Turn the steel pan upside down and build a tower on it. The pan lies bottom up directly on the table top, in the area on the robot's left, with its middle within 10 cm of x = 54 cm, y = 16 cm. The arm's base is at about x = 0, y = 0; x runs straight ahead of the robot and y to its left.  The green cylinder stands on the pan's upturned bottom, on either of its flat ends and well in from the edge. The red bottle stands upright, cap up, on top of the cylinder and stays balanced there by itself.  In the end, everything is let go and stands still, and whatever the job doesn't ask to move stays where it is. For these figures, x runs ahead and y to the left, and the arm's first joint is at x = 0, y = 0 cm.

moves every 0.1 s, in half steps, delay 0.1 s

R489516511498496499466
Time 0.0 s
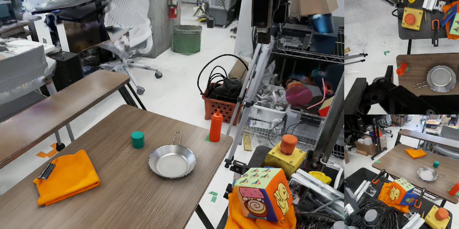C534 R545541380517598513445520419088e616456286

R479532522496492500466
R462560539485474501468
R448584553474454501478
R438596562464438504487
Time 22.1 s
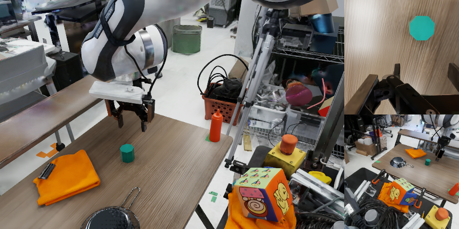C534 R466621410500600499404500527070e531495331

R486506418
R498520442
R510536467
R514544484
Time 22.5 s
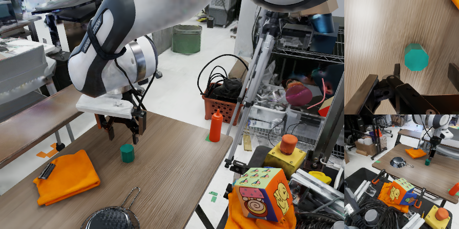C534 R462624400501600500403501526070e530495327

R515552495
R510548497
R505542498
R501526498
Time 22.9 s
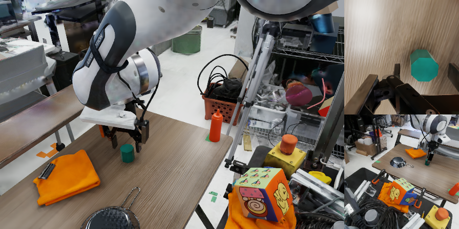C534 R464631399502600500404502526070e529497327

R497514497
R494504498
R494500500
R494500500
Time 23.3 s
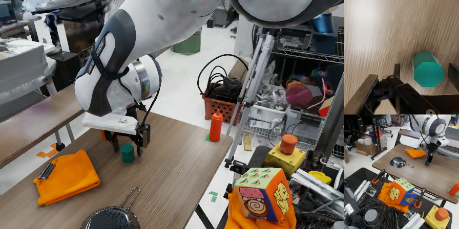C534 R464633399502600500404502527070e528498328

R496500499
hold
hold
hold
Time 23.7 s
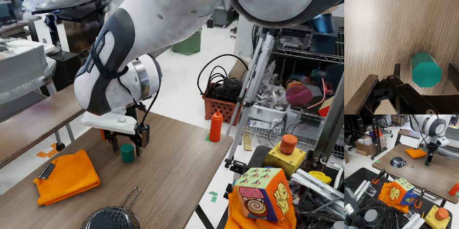C534 R464633399500600500404501528070e528498328

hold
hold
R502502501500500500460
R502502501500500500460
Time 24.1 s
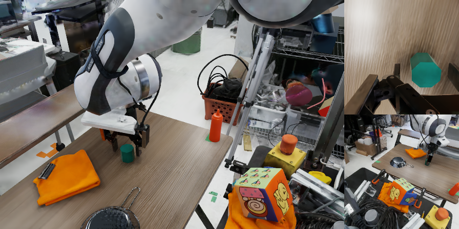C534 R464633399500600500404500528068e528499328

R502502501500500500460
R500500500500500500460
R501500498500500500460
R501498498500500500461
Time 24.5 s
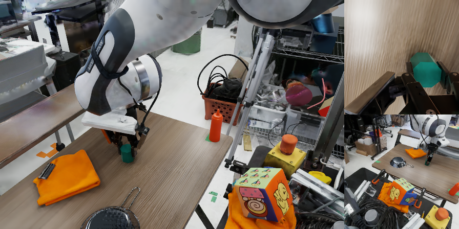C534 R464633399500600500404500528038e528499328

R501500498500500500462
R501500498500500500462
R501500498500500500462
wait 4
R500478494
R500458489
R497436450
